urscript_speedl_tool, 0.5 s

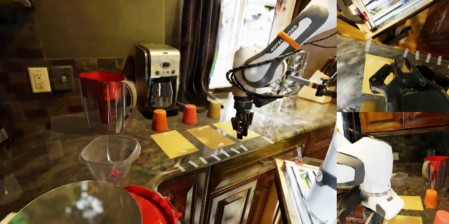R 322 378 707, 10 99 -12, -75 0 -66, 32. Camera 416, 1 37 93, 100 -4 0

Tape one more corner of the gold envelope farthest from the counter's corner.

speedl(in_tool([0.020, 0.020, 0.045, -0.05, -0.02, 0.35]), a=5)
rq_move(162)
